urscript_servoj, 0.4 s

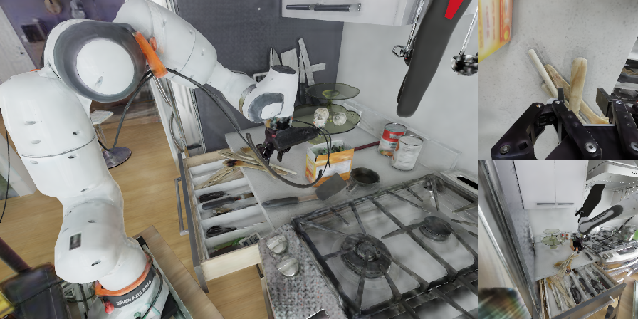R joints -19 6 17 -123 12 132 -84, 566 11 82, 4 18 -98, -96 28 1, 47. Camera 44 -478 590, 49 66 -57, 75 -65 -10
servoj([-0.3309, 0.1128, 0.2965, -2.1537, 0.2025, 2.3080, -1.4701])
rq_move(117)

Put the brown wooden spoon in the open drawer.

servoj([-0.3301, 0.1058, 0.2970, -2.1638, 0.2022, 2.3119, -1.4665])
rq_move(118)
